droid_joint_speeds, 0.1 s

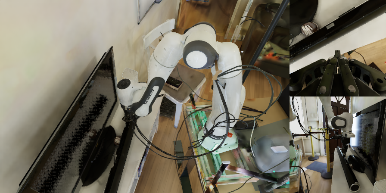R joints -35 20 13 -138 -17 154 39, 164 444 183, 1 -7 -100, 70 -71 6, 0. Camera -472 417 1223, 62 -5 -79, -8 -100 0

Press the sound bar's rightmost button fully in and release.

[0.35, 0.34, -0.05, 0.20, -0.53, 0.39, -0.09, 1.00]
